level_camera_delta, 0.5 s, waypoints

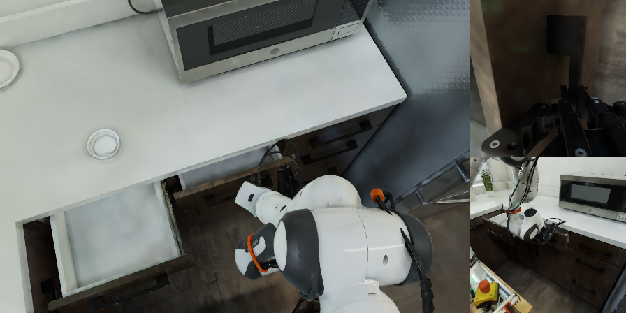R 42 1106 339, -24 85 46, 27 52 -81, 15. Camera 982, 0 92 38, 100 0 0

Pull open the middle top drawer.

R532497419490498498485
